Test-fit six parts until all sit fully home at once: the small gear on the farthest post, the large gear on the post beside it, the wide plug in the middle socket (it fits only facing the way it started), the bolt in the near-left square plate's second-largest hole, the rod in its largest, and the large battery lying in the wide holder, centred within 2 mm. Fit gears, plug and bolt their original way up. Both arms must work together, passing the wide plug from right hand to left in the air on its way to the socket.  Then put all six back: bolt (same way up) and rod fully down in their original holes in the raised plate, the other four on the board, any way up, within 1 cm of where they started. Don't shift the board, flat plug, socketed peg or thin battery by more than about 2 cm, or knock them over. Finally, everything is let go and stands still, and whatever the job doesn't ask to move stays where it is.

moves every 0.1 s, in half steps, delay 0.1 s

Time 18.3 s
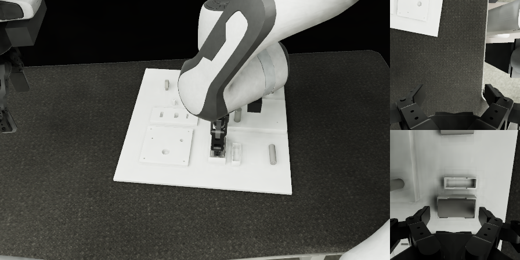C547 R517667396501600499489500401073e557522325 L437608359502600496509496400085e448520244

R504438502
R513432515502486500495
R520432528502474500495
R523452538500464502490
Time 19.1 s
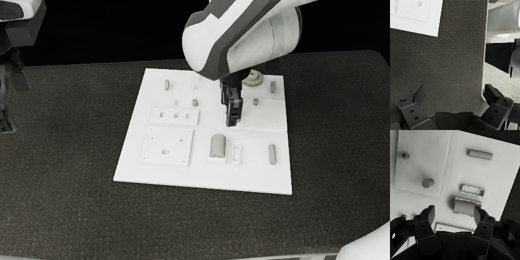C547 R523653403501600501514501401057e560518318 L437608359502600496509496400085e448520244

R514518547498452502494
R516520549498452500489
R516520551498450500494
R516522549498452500489
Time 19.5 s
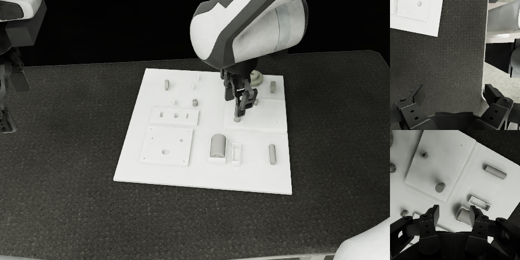C547 R526652408500600501537501407044e561519321 L437608359502600496509496400085e448520244

R514522547498456500494
R513524541498464498495
R507528533500472498500
R502532524500480498500
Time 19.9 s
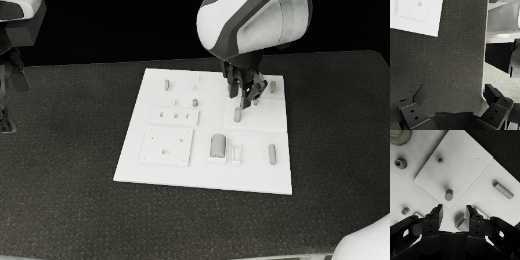C547 R529653414499600500555500417035e562521325 L437608359502600496509496400085e448520244

R500534520500486498500
R501534518500488498500
R500534520502488498500
R500532520502490500500
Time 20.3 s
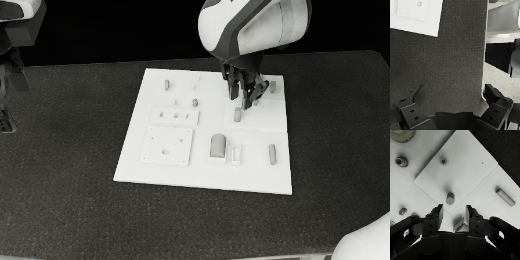C547 R530656415500600499560499420035e562522327 L437608359502600496509496400085e448520244

R499526518502492500500
R499522518504494500500
R497518518
R497516516
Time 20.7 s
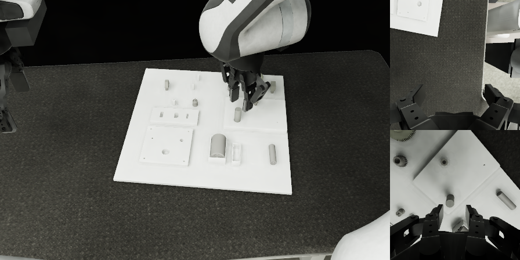C547 R530657415500600498562499422035e562523329 L437608359502600496509496400085e448520244

R497516516
R497516514
R497512510
R498508506
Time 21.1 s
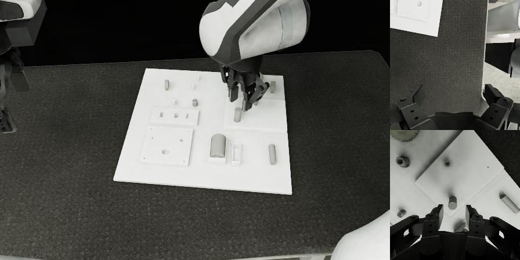C547 R530659417500600500564500423035e563524330 L437608359502600496509496400085e448520244

hold
hold
R500496500
R500496498
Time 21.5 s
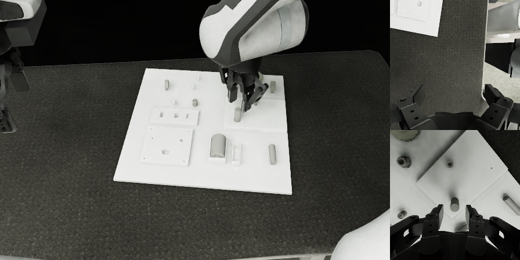C547 R529660417500600500564500423035e563525331 L437608359502600496509496400085e448520244

R502496498
R502496496
R502498496
R502498496
R500498496
R500498496
R500510496
R500524496
R500524496
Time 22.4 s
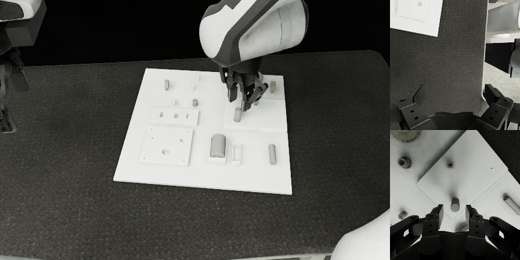C547 R529660418500600500564500423035e563525332 L437608359502600496509496400085e448520244

R500534498
R500538498
R500534500
R502534500
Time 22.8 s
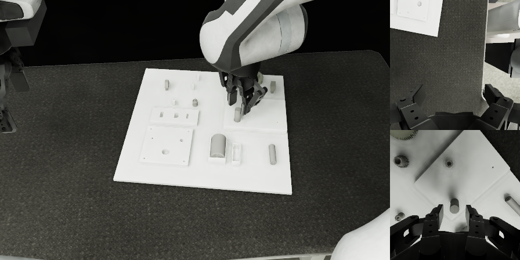C547 R529663417500600500564500423035e562526333 L437608359502600496509496400085e448520244

R502530500
R504530502
R504524502
R504524502
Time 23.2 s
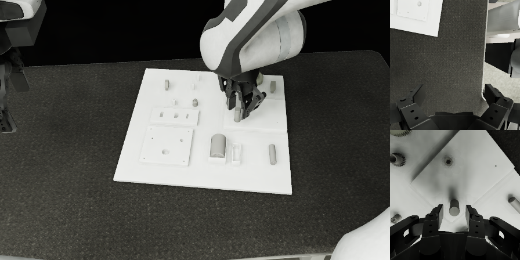C547 R529666417500600500564500423035e562527335 L437608359502600496509496400085e448520244

R504526502
R504522502
R504518502
R502514502
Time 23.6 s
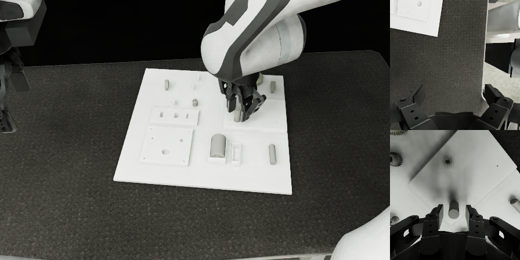C547 R529668417500600500564500423035e562528336 L437608359502600496509496400085e448520244

R502512504
R502510502
R500506502
hold
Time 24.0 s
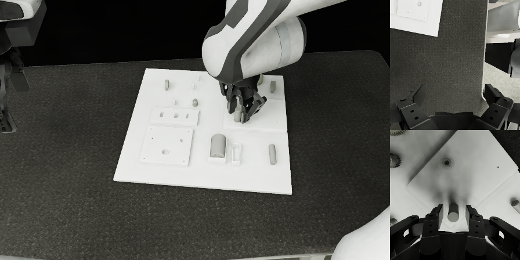C547 R530669417500600500564500423035e562528337 L437608359502600496509496400085e448520244

hold
hold
hold
R500498502500502500465
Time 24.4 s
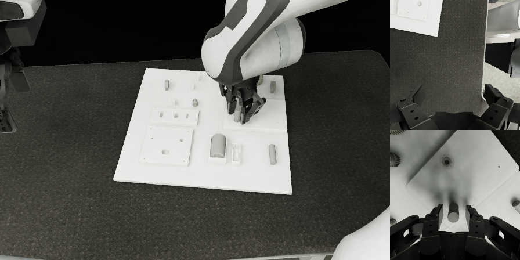C547 R529670417500600500564500423035e562529337 L437608359502600496509496400085e448520244

R500498502500502500465
R500498502500500500469
R500498502500500500478
R500500500498500500485
